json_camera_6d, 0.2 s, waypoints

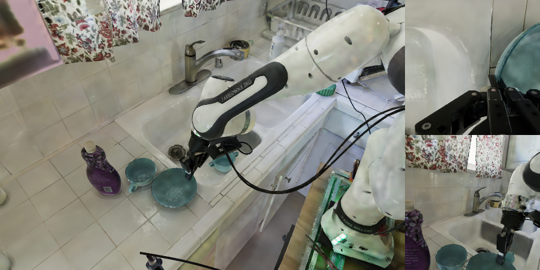R -44 135 866, -29 85 45, -63 19 -76, 3. Camera 761, 0 -68 -73
{"arm": {"position": [-0.044, 0.135, 0.866], "rotation": [0.722, 0.500, -0.478, -0.628, 0.186, -0.755], "gripper": 0.003}}

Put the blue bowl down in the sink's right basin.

{"arm": {"position": [-0.042, 0.110, 0.845], "rotation": [0.722, 0.500, -0.478, -0.628, 0.186, -0.755], "gripper": 0.000}}
